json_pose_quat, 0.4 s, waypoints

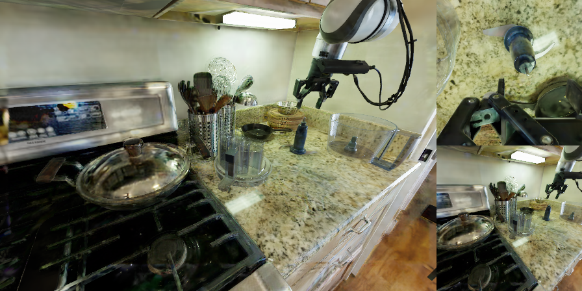R 615 -93 191, 16 -4 -99, 41 91 3, 71. Camera 199 507 365, 78 -42 -46, -47 -88 0
{"arm": {"position": [0.615, -0.093, 0.191], "rotation": [0.083, 0.211, 0.974, -0.005], "gripper": 0.071}}

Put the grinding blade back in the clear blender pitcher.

{"arm": {"position": [0.621, -0.097, 0.182], "rotation": [0.084, 0.214, 0.973, -0.019]}}
